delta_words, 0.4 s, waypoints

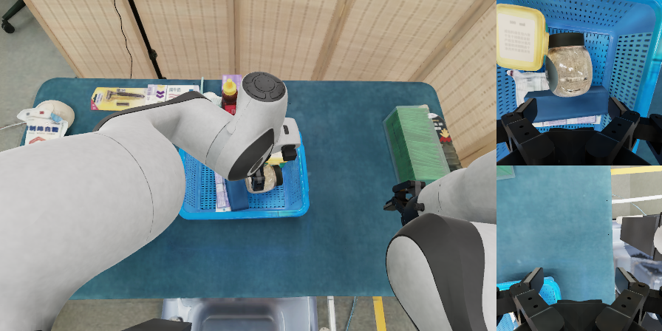R 278 527 90, 0 100 0, -9 0 -100, 85. L 27 686 277, -2 100 -3, 15 -2 -99, 85. Camera 826, 2 92 39, 100 -2 0

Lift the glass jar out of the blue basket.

R right 0 L right 5 down 22 away 9 tipaway 1 ccw 4 tipleft 2 close 1
